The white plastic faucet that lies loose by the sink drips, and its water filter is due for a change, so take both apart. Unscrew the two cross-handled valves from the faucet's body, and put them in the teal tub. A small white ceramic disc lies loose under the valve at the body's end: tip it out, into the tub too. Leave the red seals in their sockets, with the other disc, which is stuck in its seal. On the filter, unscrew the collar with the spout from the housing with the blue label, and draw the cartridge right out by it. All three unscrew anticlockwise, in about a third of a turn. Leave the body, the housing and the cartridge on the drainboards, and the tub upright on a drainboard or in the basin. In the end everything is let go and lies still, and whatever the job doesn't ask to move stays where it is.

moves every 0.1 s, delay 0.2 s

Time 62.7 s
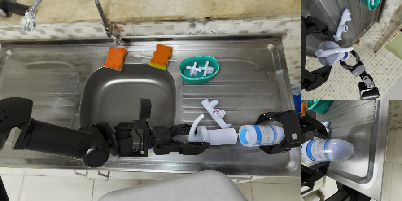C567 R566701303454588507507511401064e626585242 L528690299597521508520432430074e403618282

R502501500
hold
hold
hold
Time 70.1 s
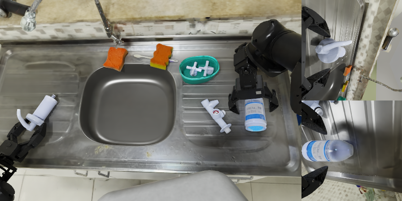C567 R571712324531590469594466494093e571604291 L377707325539519590589467468092e375621249

R495487506 L493486493
R494486506 L494486493
R495490505 L495490495
R496490505 L495490495
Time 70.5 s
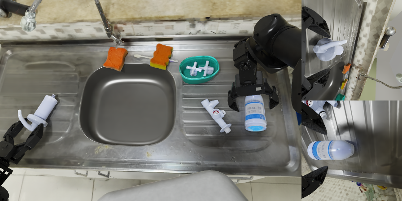C567 R570707326531590468594466494093e570602291 L376702322539519590589467468092e373617247

R495488505 L495488494
R495486507 L494487493
R495487506e504497499 L494487493
R495487506e505497499 L494487494
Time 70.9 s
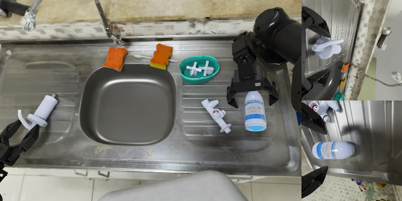C567 R568702327531590468594466494093e570601291 L375697320539519590589467468092e372612245

R494492504 L495491495
R496497501 L498496497e497496493
L499499498e498499494
L497500500
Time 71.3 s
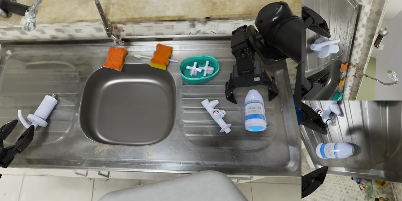C567 R567699329531590469594466494093e570600291 L375693319540519590589467468092e371608243

L497500500
L498500500
L498500499
L498501499
hold
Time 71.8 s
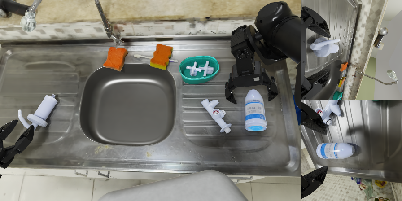C567 R567699329531590469594466494093e570600291 L374693319539519590589467468092e370608242

hold
hold
hold
hold
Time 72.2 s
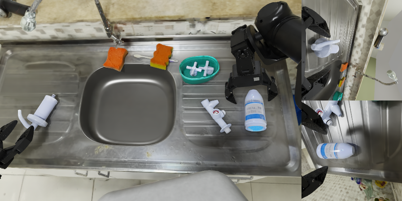C567 R567699329531590469594466494093e570600291 L374693318539519590589467469092e370608242

hold
hold
hold
hold
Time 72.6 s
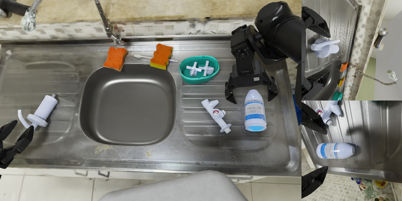C567 R567699329531590469594466494093e570600291 L374693318539519590589467469092e370608242

hold
hold
hold
hold
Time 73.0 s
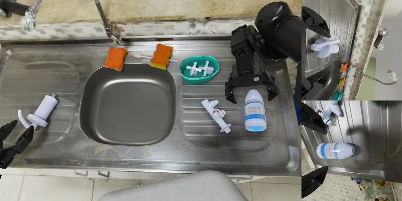C567 R567699329531590469594466494093e570600291 L374693318539519590589467469092e370608242

hold
hold
hold
hold
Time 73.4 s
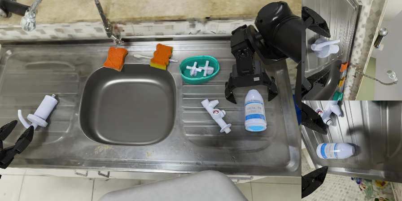C567 R567699329531590469594466494093e570600291 L374693318539519590589467469092e370608242

done
